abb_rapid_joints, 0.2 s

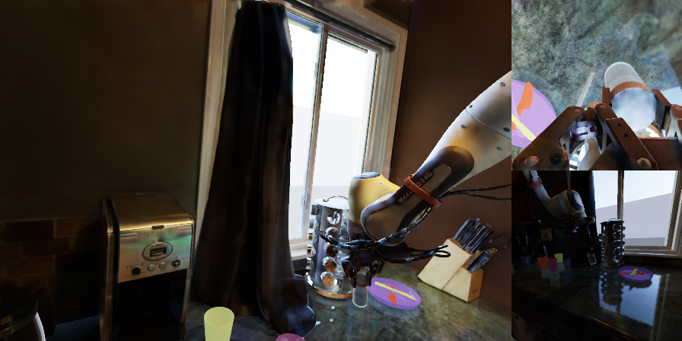R joints 1 1 -7 -140 -22 146 37, 499 -87 140, 9 -23 -97, 44 88 -17, 42. Camera 52 587 523, 86 -51 -9, -50 -86 8
MoveAbsJ [0.5,0.6,-7.1,-140.1,-22.2,146.0,36.9], vmax, fine, tool0;
g_MoveTo 42.3;

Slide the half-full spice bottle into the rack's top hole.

MoveAbsJ [1.5,-4.2,-4.3,-144.5,-45.6,148.1,57.4], vmax, fine, tool0;
g_MoveTo 2.4;
